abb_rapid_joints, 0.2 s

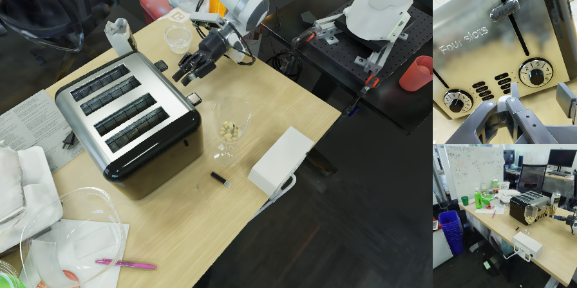R joints -2 59 -30 -126 153 89 48, 576 -244 62, 98 10 -19, 1 -90 -43, 47. Camera 831 204 632, -30 -34 -89, -75 66 1
MoveAbsJ [-2.0,59.1,-30.2,-126.0,152.6,89.2,48.1], vmax, fine, tool0;
g_MoveTo 47.1;

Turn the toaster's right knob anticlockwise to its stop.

MoveAbsJ [-1.9,58.6,-30.2,-126.3,152.9,89.4,48.2], vmax, fine, tool0;
